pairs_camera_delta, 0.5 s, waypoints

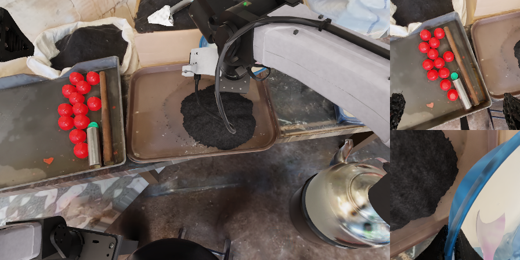R 92 -126 536, 15 0 99, 11 -99 -2, 8. L -303 -129 354, 12 -5 99, 99 11 -11, 94. Camera 551, -8 -45 -89

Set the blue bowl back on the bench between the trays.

R: position x=+137 y=+36 z=-6 rotation rx=-1.3 ry=+0.1 rz=+0.2 grip=-8 | L: position x=+0 y=+0 z=+0
